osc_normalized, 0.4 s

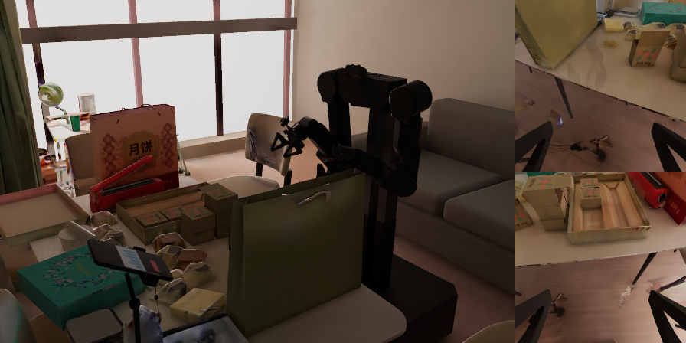R 445 -167 204, 82 -11 -57, -14 -99 -1, 99. L 467 153 167, 85 31 -42, 34 -94 0, 99. Base. Camera 1698 1393 848, -55 -76 -34, -81 59 0

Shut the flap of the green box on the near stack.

[0.000, 0.000, 0.000, 0.000, 0.000, 0.000, -0.98, 0.000, 0.000, 0.000, 0.000, 0.000, 0.000, -0.99, 0.124, 0.011, 0.013]
